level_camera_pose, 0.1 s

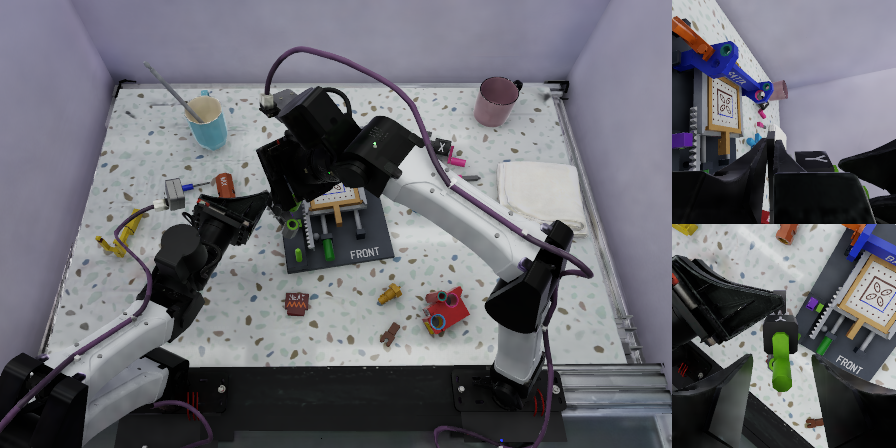R -74 681 438, -53 73 43, 75 18 63, 57. L -132 756 467, 36 6 93, 28 -96 -4, 7. Camera 949, 0 88 48, 100 0 0
R481670360447573543575518563057 L467689367536506593528404496007

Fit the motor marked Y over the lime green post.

R481670360447573543575518563056 L467688367536505593528404495000
